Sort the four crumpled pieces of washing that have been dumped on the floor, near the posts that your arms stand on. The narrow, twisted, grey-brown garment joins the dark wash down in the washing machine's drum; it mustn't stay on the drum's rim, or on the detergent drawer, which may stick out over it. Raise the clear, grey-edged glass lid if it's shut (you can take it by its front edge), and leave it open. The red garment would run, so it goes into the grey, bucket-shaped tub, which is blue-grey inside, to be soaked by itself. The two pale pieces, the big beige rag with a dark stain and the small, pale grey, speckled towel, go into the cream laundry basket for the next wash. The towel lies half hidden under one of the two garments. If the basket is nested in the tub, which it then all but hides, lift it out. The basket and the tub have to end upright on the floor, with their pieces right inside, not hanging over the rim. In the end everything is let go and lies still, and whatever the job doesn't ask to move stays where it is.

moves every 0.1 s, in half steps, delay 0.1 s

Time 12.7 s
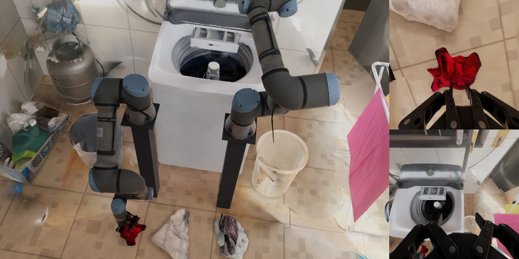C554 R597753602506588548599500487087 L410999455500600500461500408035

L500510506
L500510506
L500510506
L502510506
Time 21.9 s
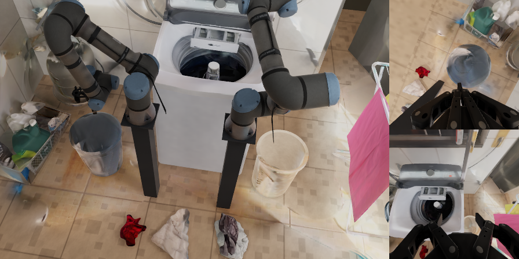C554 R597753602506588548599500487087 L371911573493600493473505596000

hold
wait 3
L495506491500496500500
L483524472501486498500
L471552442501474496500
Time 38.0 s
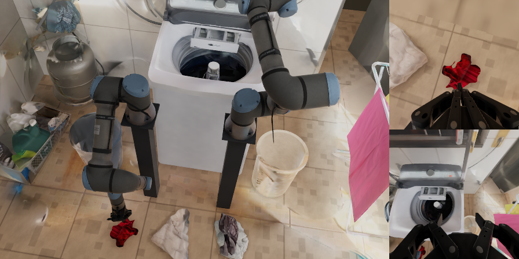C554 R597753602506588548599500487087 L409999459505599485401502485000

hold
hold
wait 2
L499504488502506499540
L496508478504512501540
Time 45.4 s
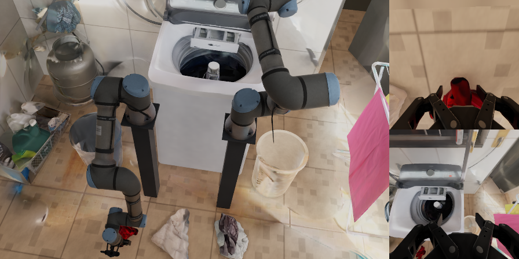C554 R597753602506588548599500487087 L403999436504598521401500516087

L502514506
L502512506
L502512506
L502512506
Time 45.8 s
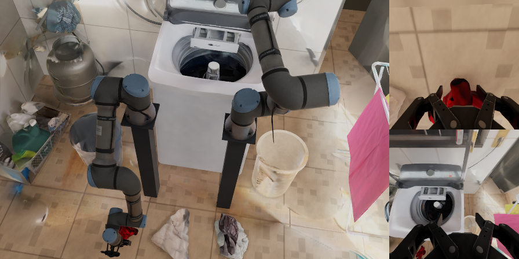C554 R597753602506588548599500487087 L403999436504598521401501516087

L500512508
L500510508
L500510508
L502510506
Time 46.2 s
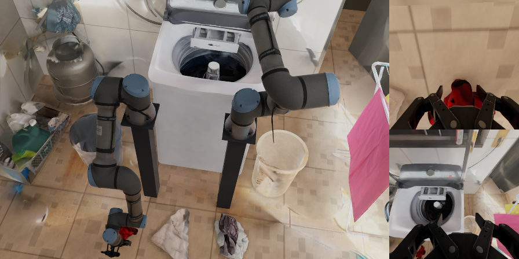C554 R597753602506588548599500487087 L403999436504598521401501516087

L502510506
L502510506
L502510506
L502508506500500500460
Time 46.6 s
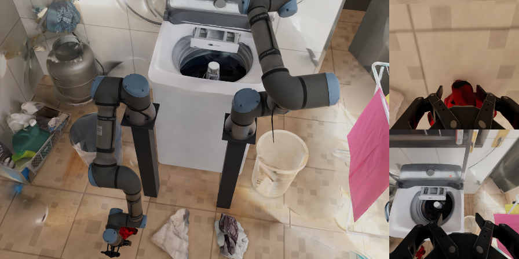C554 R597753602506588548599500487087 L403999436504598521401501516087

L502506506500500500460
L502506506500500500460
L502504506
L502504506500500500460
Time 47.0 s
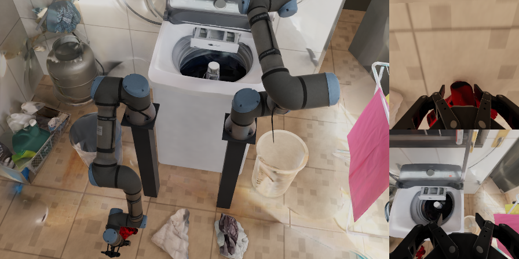C554 R597753602506588548599500487087 L403999436504598521401501516070

L502502506500500500460
L499502504500500500460
L501500502500500500460
L499500502500500500460
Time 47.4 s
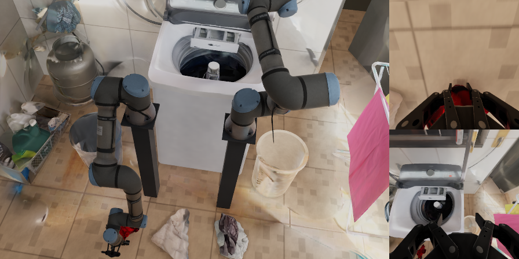C554 R597753602506588548599500487087 L403999437504598520401501516036

L499500502502500499471
L500500500500500500486
L499500498500500500492
hold
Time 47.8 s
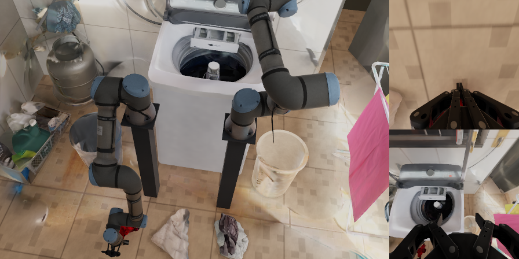C554 R597753602506588548599500487087 L404999437504598521401501516003

hold
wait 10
L501482498500496500500
L500464494500492500500
L502442487500488500515
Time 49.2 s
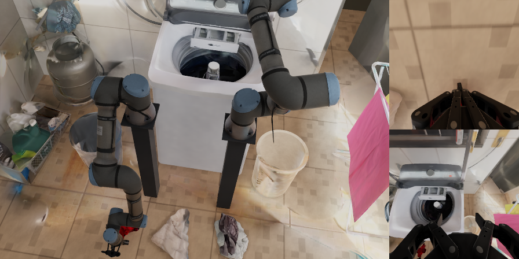C554 R597753602506588548599500487087 L403999437504598521401501515001

L502426479500484500515
L502422487500474500535
L501424496500466500535
L501426504500456500526
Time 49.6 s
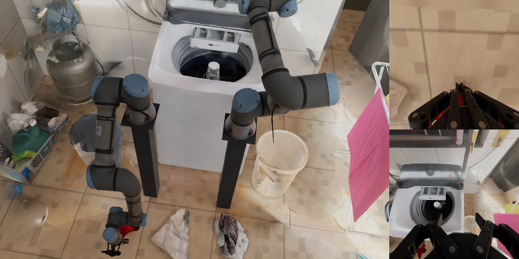C554 R597753602506588548599500487087 L404999436502598521400501509012

L501428510500452500520
L502430514500448500510
L502430514500446500500
L502442520498444501500
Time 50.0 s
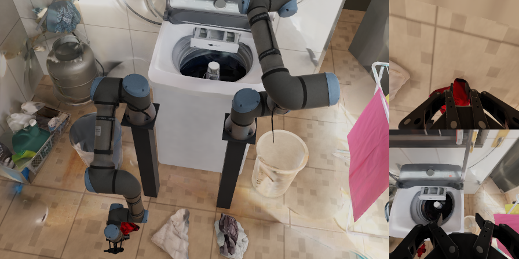C554 R597753602506588548599500487087 L404999437498598522401501490035

L503454524498442501500
L503466530498440501500
L503474532500440500500
L504480534500438500500
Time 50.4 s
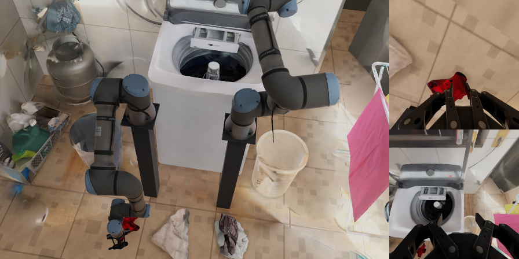C554 R597753602506588548599500487087 L404999441493598520406500466035

L504482534500440500500
L503486526500452500500
L503486524500456500500
L502488522500458500500
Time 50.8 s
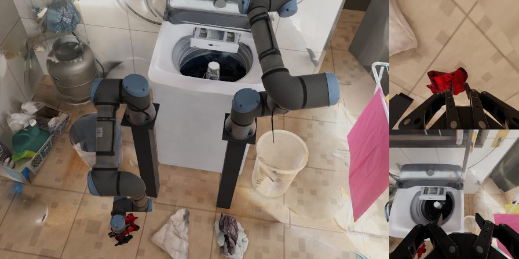C554 R597753602506588548599500487087 L405999445489598518417501445035

L502490520500462500500
L502494522500462500500
L502498522500462500500
L502500522500464500500
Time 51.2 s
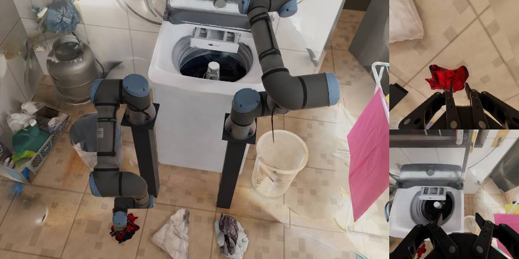C554 R597753602506588548599500487087 L405999448486598516427501432035

L502502522500466500500
L502502520500468500500
L502504520500470500500
L503504518500474500500
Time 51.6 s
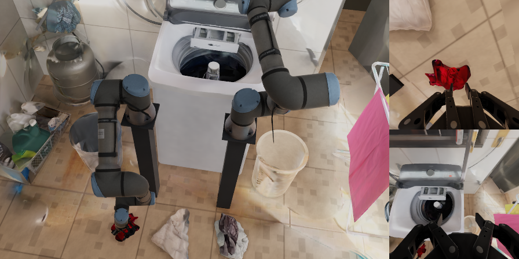C554 R597753602506588548599500487087 L405999450484598514437501422035

L503504516500476500500
L502504514500478500500
L501502512500480500500
L501502512500482500500
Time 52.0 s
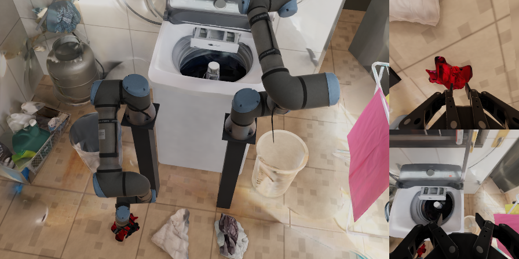C554 R597753602506588548599500487087 L405999452483598512446501416035

L501502510500484500500
L501502510500484500500
L500502508500486500500
L500502508500488500500
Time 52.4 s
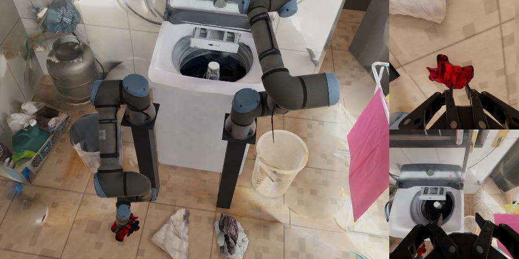C554 R597753602506588548599500487087 L406999454482598511452501412035

L500502508500488500500
L500502508500488500500
L500502508500488500500
L500500508500488500500
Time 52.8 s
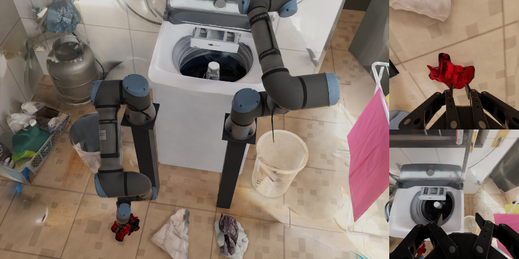C554 R597753602506588548599500487087 L406999455481598510456501410035

L500500508500488500500
L502500508500488500500
L502502508500488500500
L502502506500488500500
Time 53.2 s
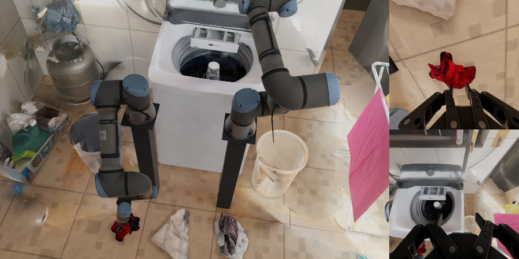C554 R597753602506588548599500487087 L406999455481598509461501408035

L501502504500492500500
hold
hold
hold
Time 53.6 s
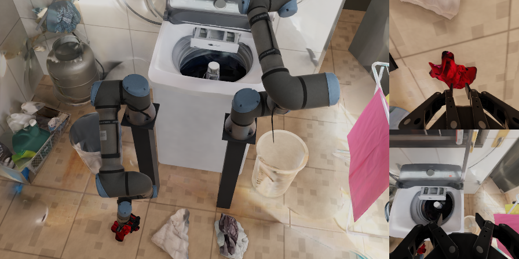C554 R597753602506588548599500487087 L406999456481598508464501407035

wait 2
L493500506497506497500
L487500512496510493500
L482500518493516490500
L479500521492516488500
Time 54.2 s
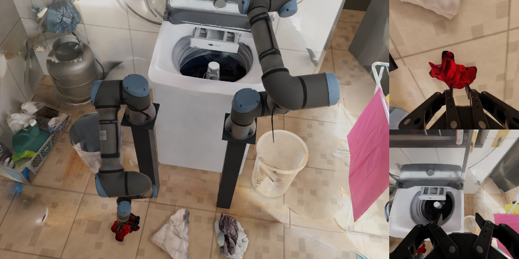C554 R597753602506588548599500487087 L405999457482598507463500407035

L480498523494516487500
L481498522494516487500
L483498520494516487500
L485500519495514489500
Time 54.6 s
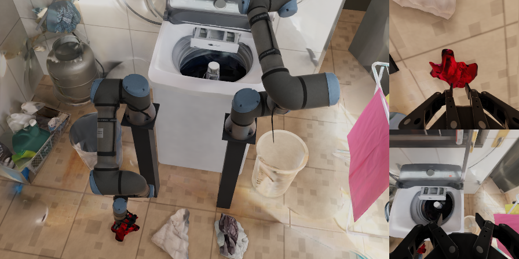C554 R597753602506588548599500487087 L403999459487599506457500410035

L486500517495514489500
L486500517495512491500
L489500512496510493500
L489500512496508493500
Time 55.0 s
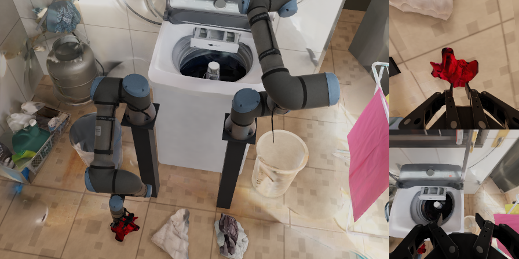C554 R597753602506588548599500487087 L401999461492600504452500412035

L490500509496508495500
L492500509498508494500
L492500509498508494500
L494500508498506494500
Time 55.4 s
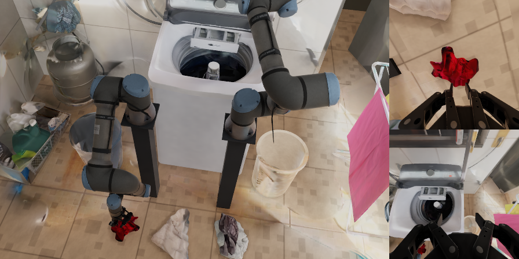C554 R597753602506588548599500487087 L400999462494600503449500414035

L493500506499506496500
L493498504497506497500
L493498504497506497500
L493498504497506497500
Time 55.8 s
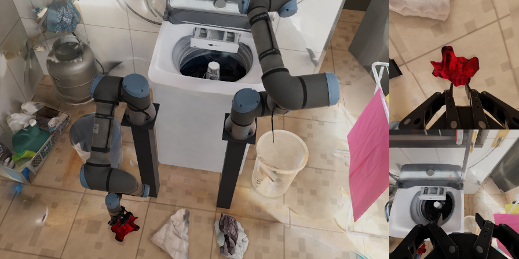C554 R597753602506588548599500487087 L399999463496600502447500415035

L493500506499506496500
L495500506499506496500
L496500507499506496500
L495500506499506496500
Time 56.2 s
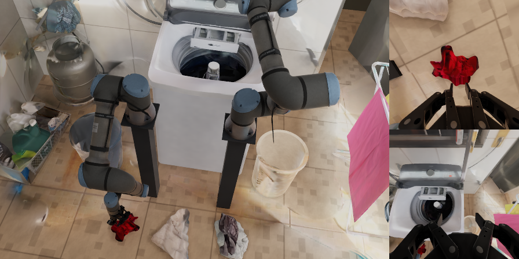C554 R597753602506588548599500487087 L398999464498600501445500416035

L493500506499504496500
L495500506499504496500
L495500504
hold
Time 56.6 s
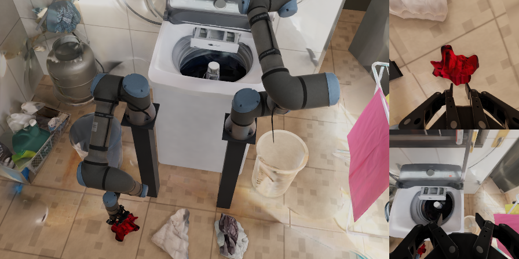C554 R597753602506588548599500487087 L398999464499600501444500417035

hold
hold
hold
hold
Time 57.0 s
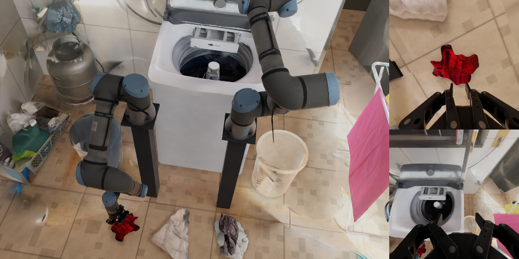C554 R597753602506588548599500487087 L397999465500600501443501418035

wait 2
L507500494498514501500
L512502490497528503500
L519502486497542503500
L523504487497550505500
L524506489497554505500
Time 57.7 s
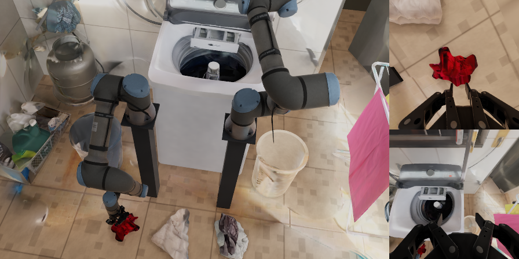C554 R597753602506588548599500487087 L398999464499600500436500424035

L526506488497556505500
L525506486498558507500
L525506486498558507500
L525506486498558507500
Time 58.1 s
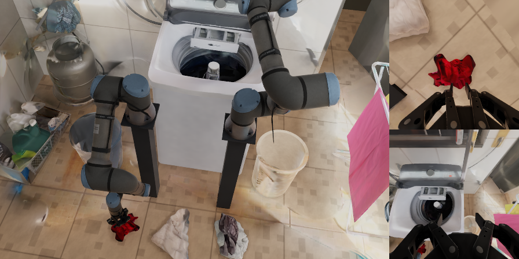C554 R597753602506588548599500487087 L401999462497600499420497440035

L525506486497556505500
L520504490497544505500
L519504492497542505500
L517504493499540504500
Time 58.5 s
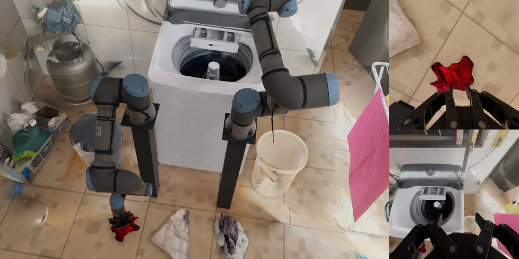C554 R597753602506588548599500487087 L404999460495600499408495460035

L515504494499536504500
L515506494499534502500
L513506496499530502500
L513508496499528502500
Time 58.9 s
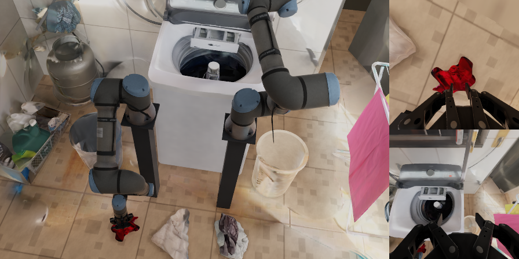C554 R597753602506588548599500487087 L406999459493600500403493475035

L512508497499526502500
L510508497499524502500
L510508497499522502500
L508508498501520502500
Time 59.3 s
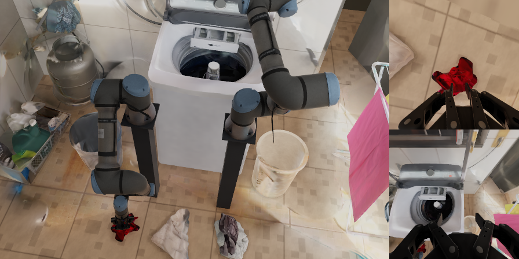C554 R597753602506588548599500487087 L407999458492600500401492486035

L508508498501518502500
L506508500501516502500
L506506500501514502500
L504506501501510502500
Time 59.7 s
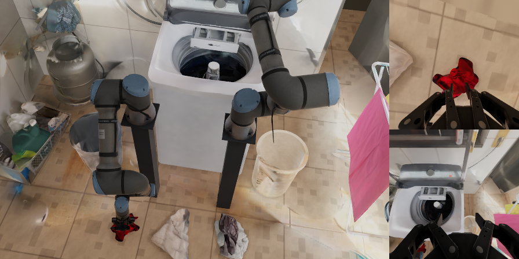C554 R597753602506588548599500487087 L408999457492600500401492494035

L504506501501510502500
L504506501501510502500
L506506500499512502500
L506506500499512502500
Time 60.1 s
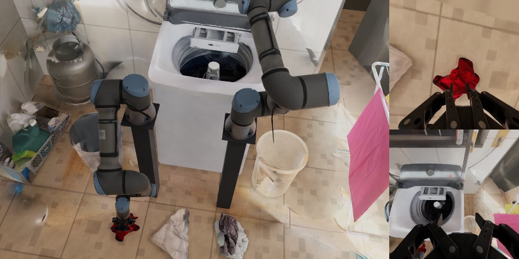C554 R597753602506588548599500487087 L409999457491600501400491498035

L506506500499514502500
L506504500501514502500
L506504498501514502500
L504504501500512500500
